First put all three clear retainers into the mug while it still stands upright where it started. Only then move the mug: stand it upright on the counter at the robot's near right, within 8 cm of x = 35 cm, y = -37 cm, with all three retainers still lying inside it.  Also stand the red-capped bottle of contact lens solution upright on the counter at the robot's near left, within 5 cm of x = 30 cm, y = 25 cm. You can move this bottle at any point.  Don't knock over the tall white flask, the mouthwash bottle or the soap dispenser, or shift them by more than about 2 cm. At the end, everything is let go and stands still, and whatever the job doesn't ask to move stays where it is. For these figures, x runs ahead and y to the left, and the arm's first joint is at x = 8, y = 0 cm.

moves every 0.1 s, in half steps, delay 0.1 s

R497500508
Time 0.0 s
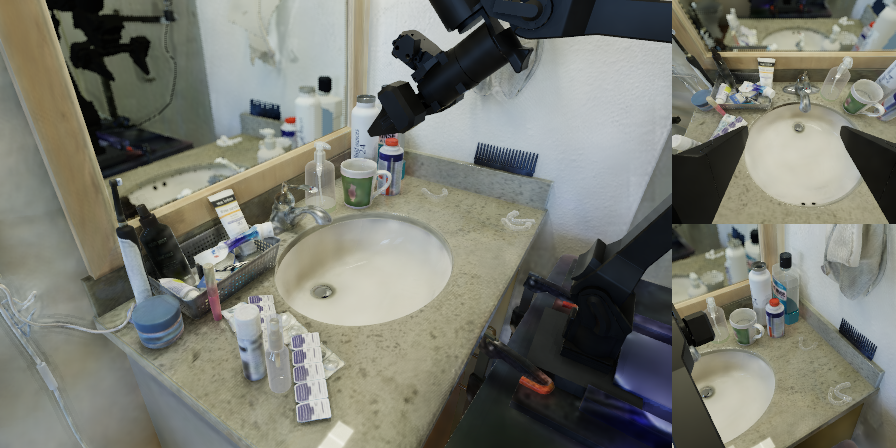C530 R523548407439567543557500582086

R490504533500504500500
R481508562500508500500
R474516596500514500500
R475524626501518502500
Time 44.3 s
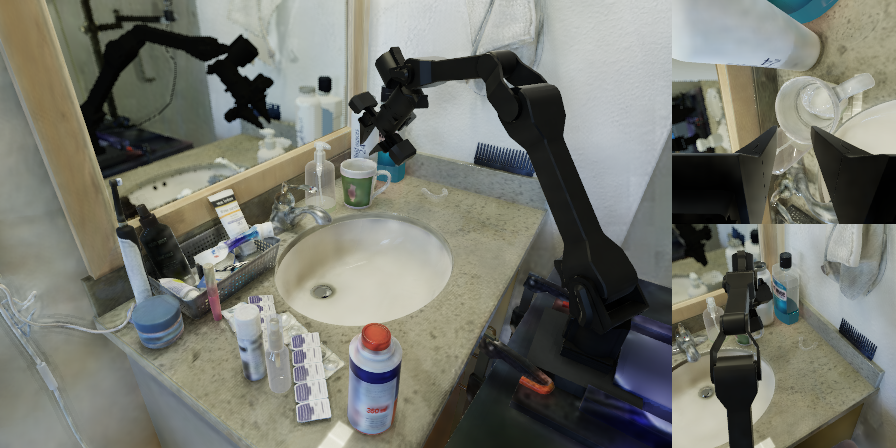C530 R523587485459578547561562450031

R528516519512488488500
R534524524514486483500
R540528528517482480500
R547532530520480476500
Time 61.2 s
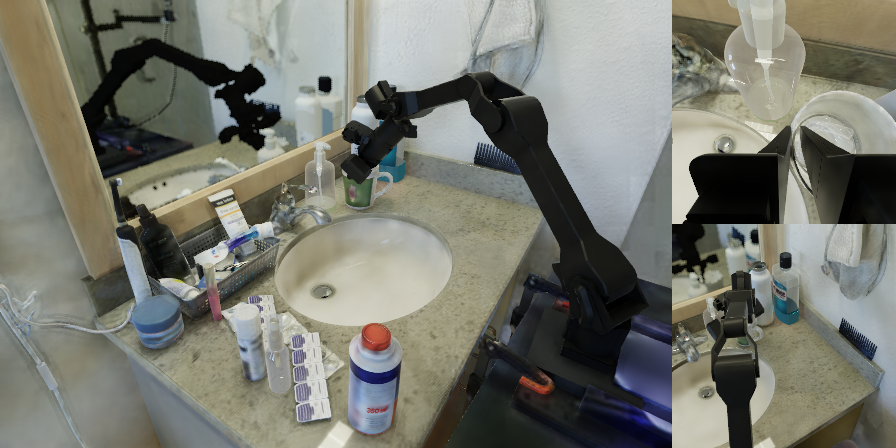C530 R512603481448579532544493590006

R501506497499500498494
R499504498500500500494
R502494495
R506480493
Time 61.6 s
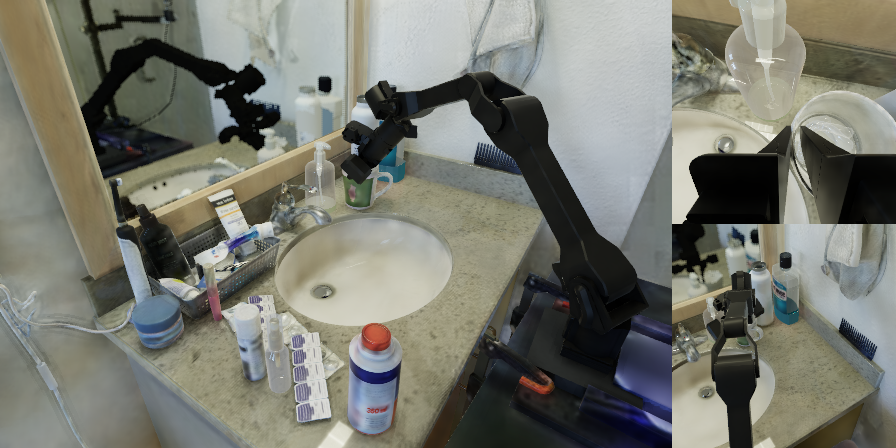C530 R512603481447579532544493590006

R507472491
R505466491
R504460494
R501466497
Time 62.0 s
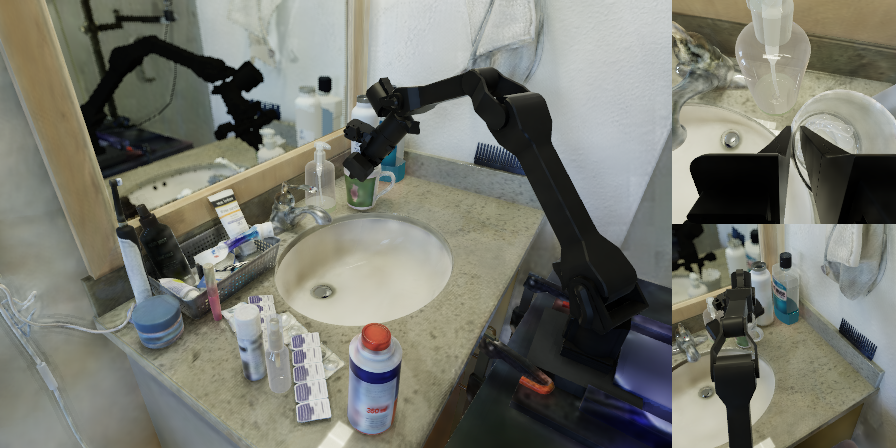C530 R514601478449580530544495590006

R501478502
R499486503
R499488503
R499490503
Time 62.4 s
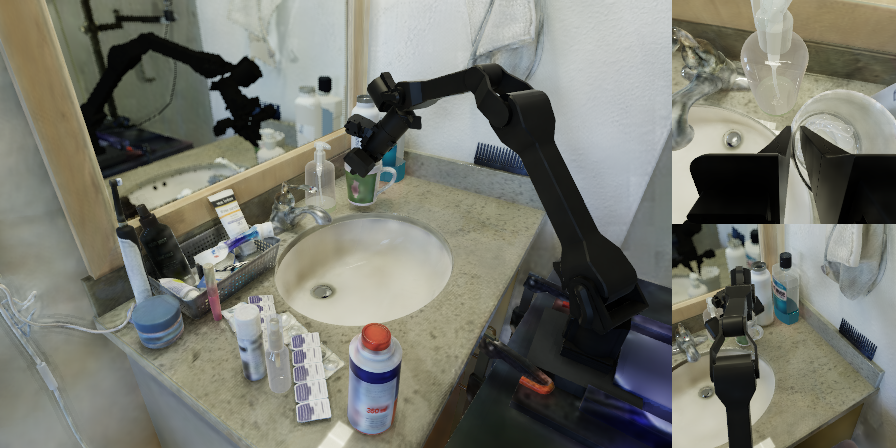C530 R514598478449580530544495590006

R500488504
R499488503
R499490503
R498496501
R499494503
hold
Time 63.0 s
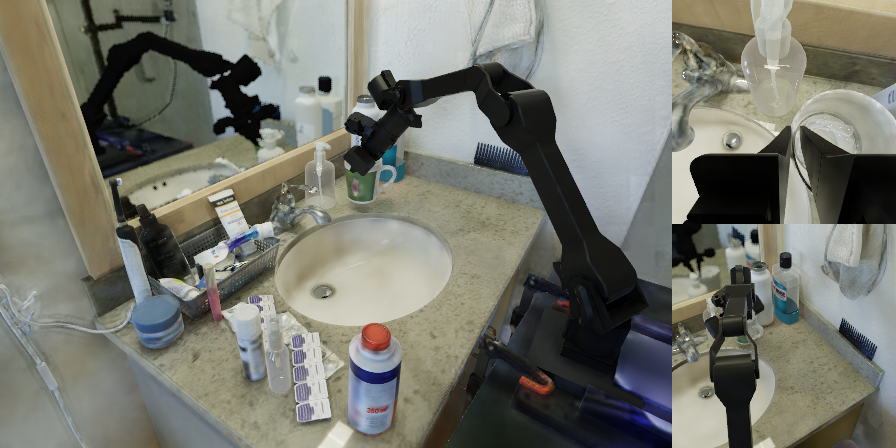C530 R514597478448580531544494590006

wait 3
R507500501499502498494
R528500505499510498494
R555500511499522498494
R582500515497534499494
R603500513497542499494
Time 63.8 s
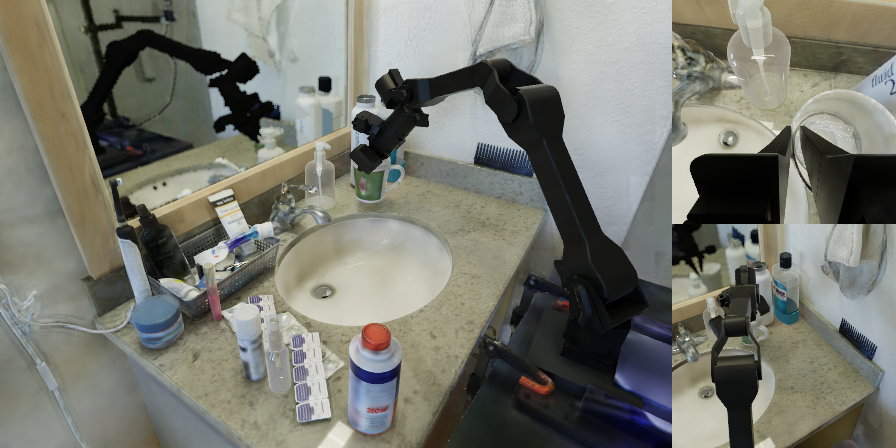C530 R521597480452580535552494585006

R620500506497548499494
R632502498499552498494
R639508489499554498494
R638510476500556500494
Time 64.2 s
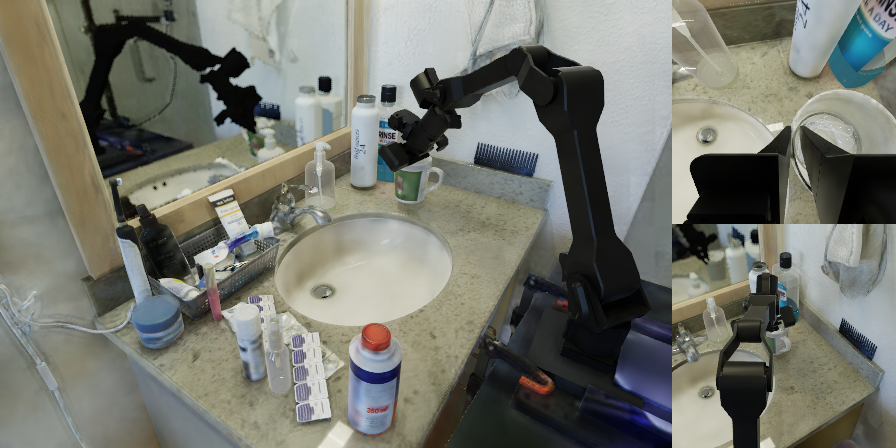C530 R546597480467581548578494563006

R634510467503554501494
R622512459503550501494
R608512458503546501494
R588512461503538501494
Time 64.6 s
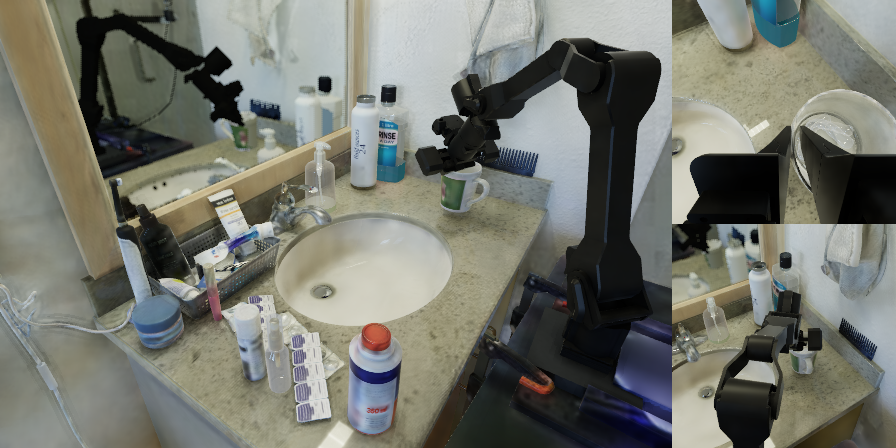C530 R572598474487580558595493530006

R565510468503528501494
R537506480501516502494
R516504491500508500494
R503502497
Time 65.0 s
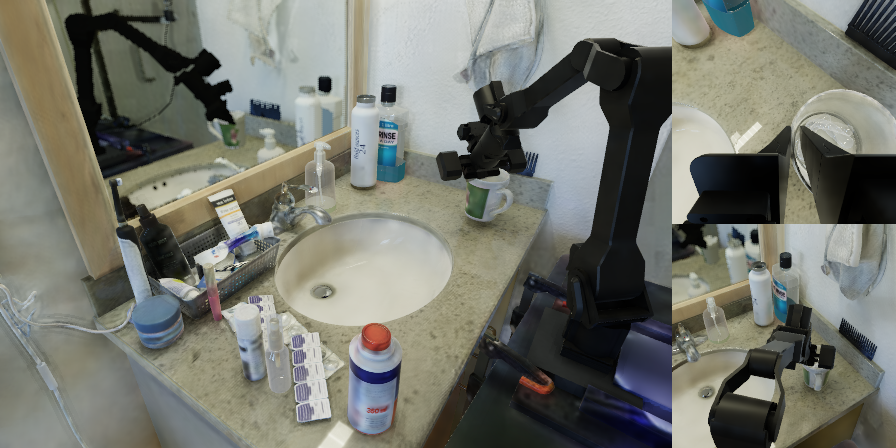C530 R583599468497580561599494513006

hold
hold
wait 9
R500512500
R498520501
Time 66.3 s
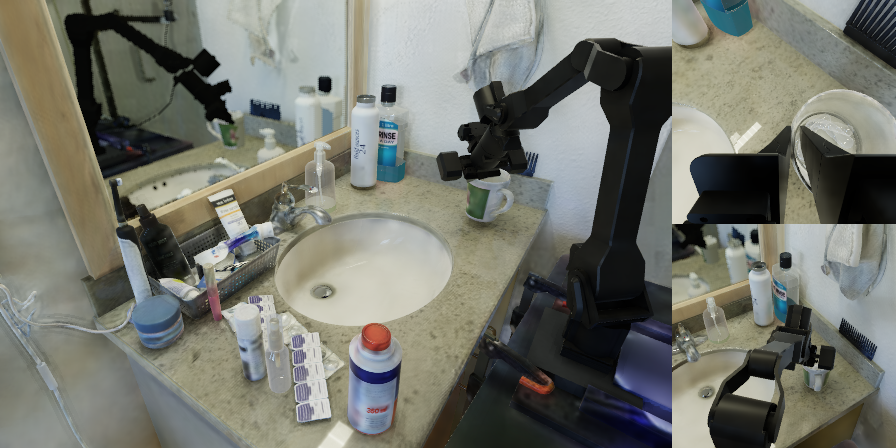C530 R583599468497579561599494513006

R497522499
R500514500
R500510500
R500508500
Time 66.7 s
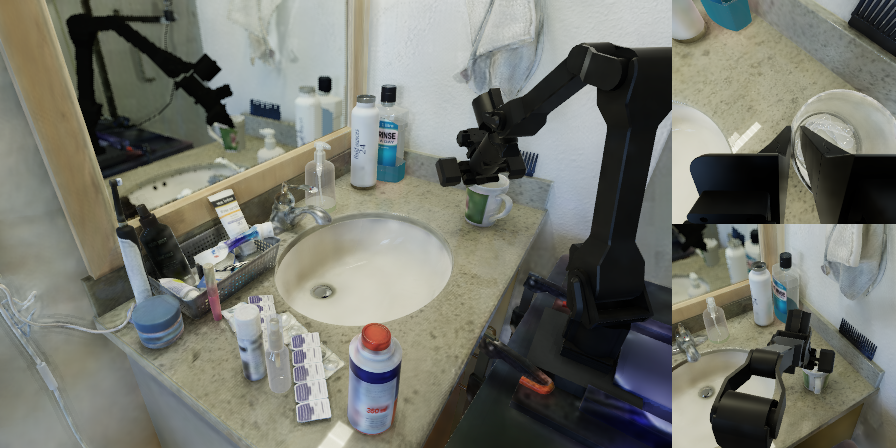C530 R583602468497579561599493513006

R500508500500500500524
R499506498498498501524
R500504500498500501521
R501506497
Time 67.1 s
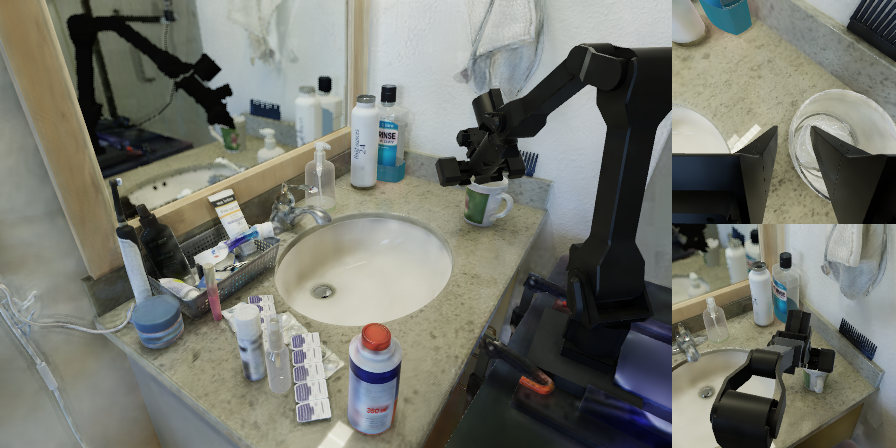C530 R583602469497579562599493513031

R501506497
hold
hold
R500492489
R501484482
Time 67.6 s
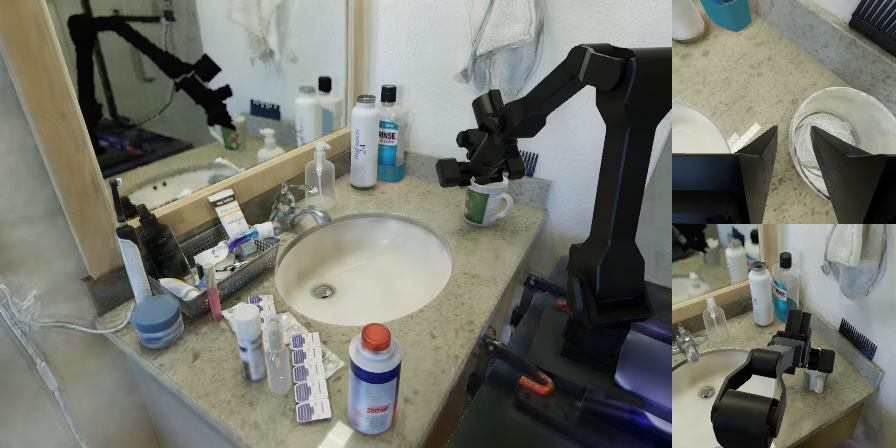C530 R583603468497579561599493513030

R500476480
R501482487
R500480489
R500478489
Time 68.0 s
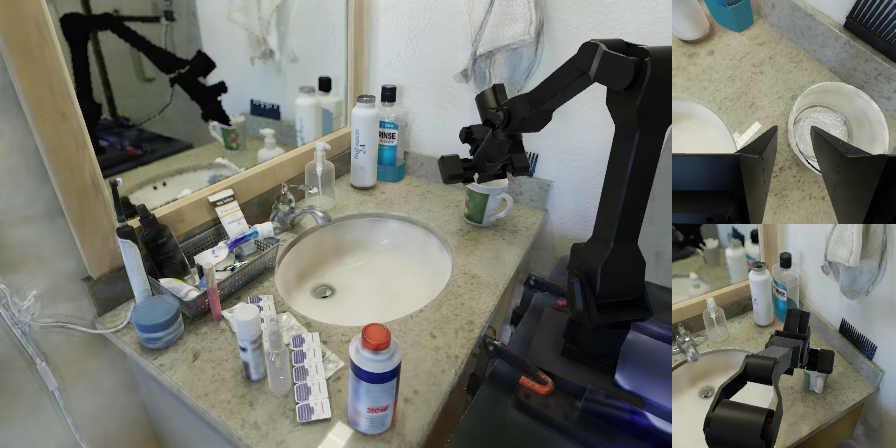C530 R583599465497579561599493513030

R500470489
R501470491
R501468491
R502468490
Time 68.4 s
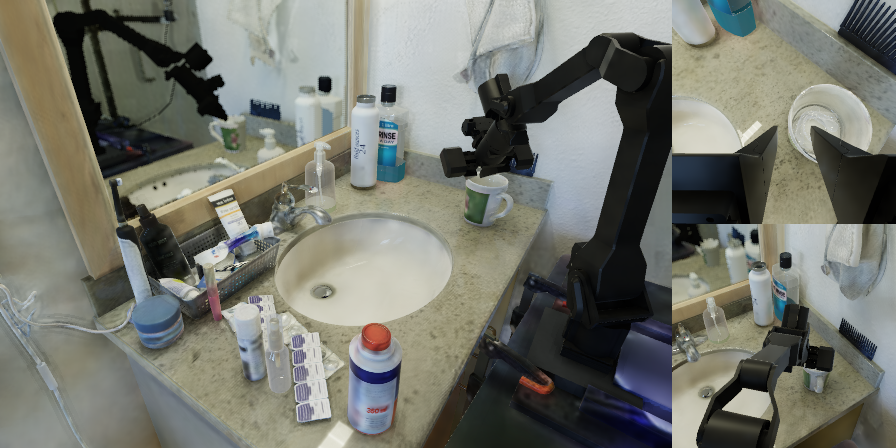C530 R583594463497579561599493513030

R502470490
R501474493
R500486496
R500494500
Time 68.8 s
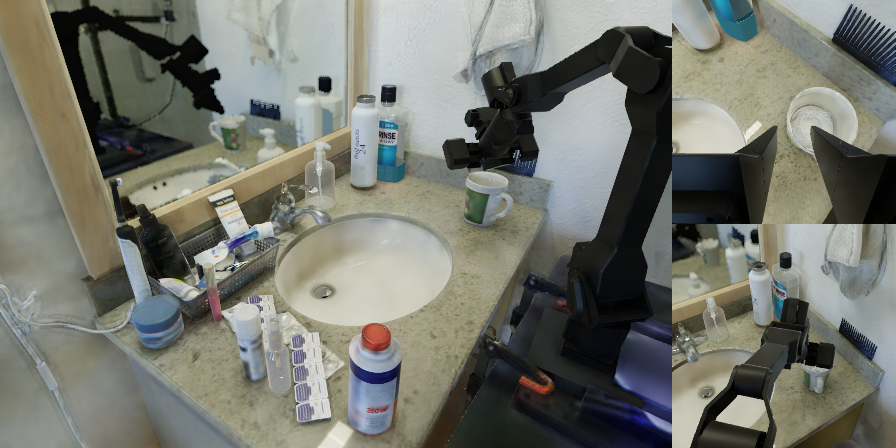C530 R583589461497579561599493513030

hold
hold
hold
hold
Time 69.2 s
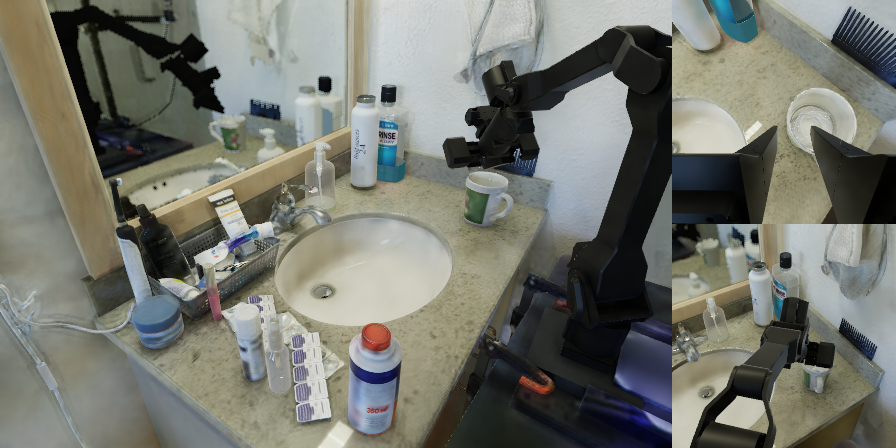C530 R583589461497579561599493513030

hold
hold
hold
hold
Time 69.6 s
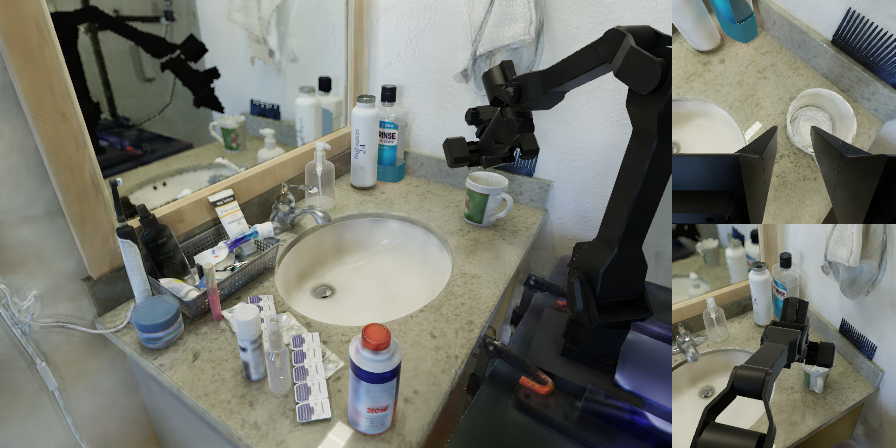C530 R583588461497579561599493513030

hold
hold
hold
hold
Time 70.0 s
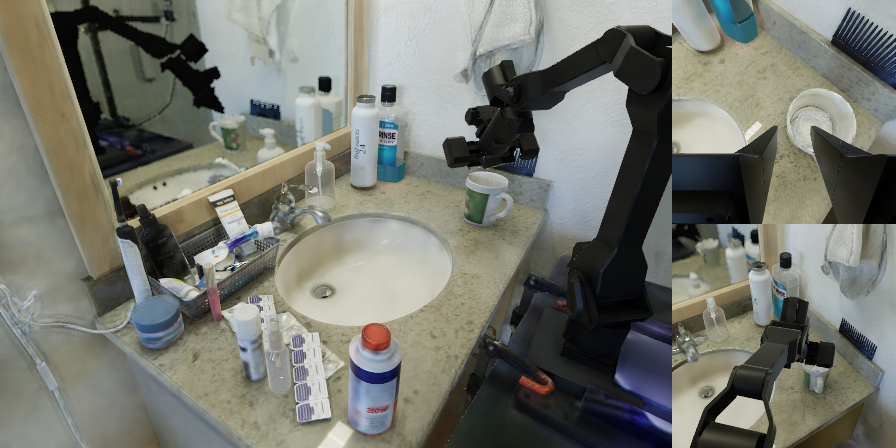C530 R583588461497579561599493513030

done
